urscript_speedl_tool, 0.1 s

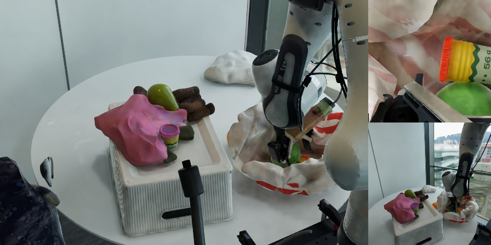R 318 965 1204, 35 94 2, -76 30 -58, 77. Camera 1017, 0 57 82, 100 0 0

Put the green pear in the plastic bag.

speedl(in_tool([0.000, 0.000, 0.000, 0.00, 0.00, 0.00]), a=5)
rq_move(33)
